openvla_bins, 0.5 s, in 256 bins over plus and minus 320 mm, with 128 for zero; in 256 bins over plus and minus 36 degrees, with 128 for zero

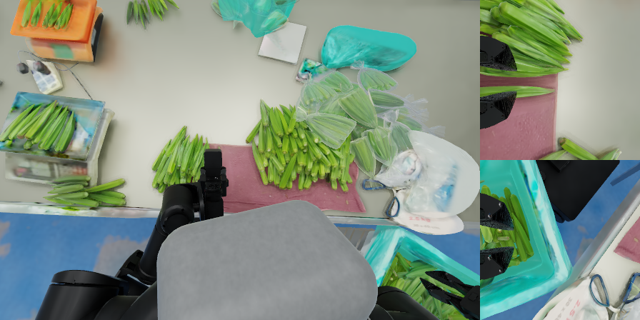R 595 375 715, -24 -4 97, 78 -60 17, 23. L -95 28 803, -11 -35 93, 99 -1 11, 28. Camera 862, 0 -27 -96

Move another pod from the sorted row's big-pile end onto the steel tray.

128 128 128 128 128 128 66 132 132 133 124 123 121 75
